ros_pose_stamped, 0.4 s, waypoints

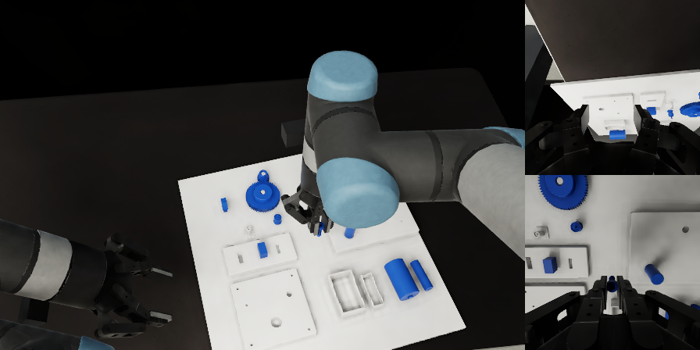R 521 -108 84, -10 0 -100, 24 -97 -2, 12. L 402 130 98, 5 -67 -74, 100 7 0, 51. Camera 153 -10 755, 57 -1 -82, -2 -100 0
right_pose: {position: {x: 0.5209, y: -0.1077, z: 0.0841}, orientation: {x: -0.992, y: -0.121, z: 0.047, w: 0.007}}
right_gripper: {position: 0.0117}
left_pose: {position: {x: 0.4017, y: 0.1297, z: 0.0983}, orientation: {x: 0.637, y: 0.683, z: -0.245, w: 0.262}}
left_gripper: {position: 0.0514}

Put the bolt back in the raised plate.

right_pose: {position: {x: 0.6060, y: -0.1936, z: 0.0771}, orientation: {x: -0.988, y: -0.118, z: 0.099, w: 0.029}}
right_gripper: {position: 0.0003}
left_pose: {position: {x: 0.4018, y: 0.1299, z: 0.0983}, orientation: {x: 0.636, y: 0.682, z: -0.245, w: 0.265}}
left_gripper: {position: 0.0516}
